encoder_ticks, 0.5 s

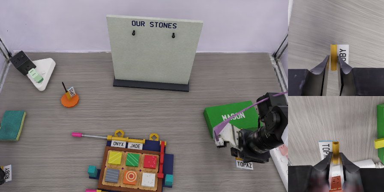R joints -3 85 65 -68 -18 -85, 252 -299 118, 4 30 -95, 99 -12 0, 12. L joints 35 60 32 -25 11 14, 219 427 81, 59 17 -79, 30 -95 2, 12. Camera -11 2 861, 54 -1 -84, -1 -100 1
2011,3014,2782,1274,1849,1075,12,2444,2731,2406,1766,2174,2202,12

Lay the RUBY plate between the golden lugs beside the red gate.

2011,3014,2782,1274,1849,1075,0,2279,2677,2440,1711,2217,2224,0
